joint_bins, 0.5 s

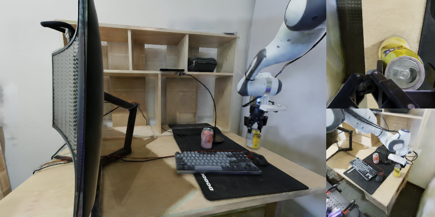R joints -12 39 -14 -94 13 132 -33, 627 -276 106, 0 0 -100, 0 100 0, 64. Camera 13 388 367, 97 -15 -16, -15 -99 0

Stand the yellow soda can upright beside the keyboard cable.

138 97 124 114 119 112 139 183
